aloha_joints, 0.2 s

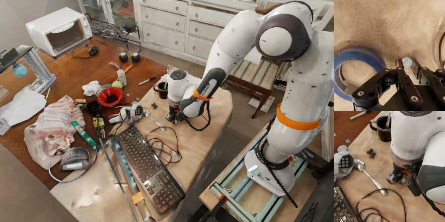R joints -3 20 16 -142 -20 161 31, 451 134 21, 1 0 -100, 0 100 0, 20. Camera 37 560 888, 45 -40 -80, -66 -75 0
[-0.047, 0.350, 0.276, -2.479, -0.344, 2.813, 0.535, 0.23]

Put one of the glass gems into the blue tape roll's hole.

[-0.043, 0.352, 0.283, -2.480, -0.337, 2.803, 0.538, 0.00]
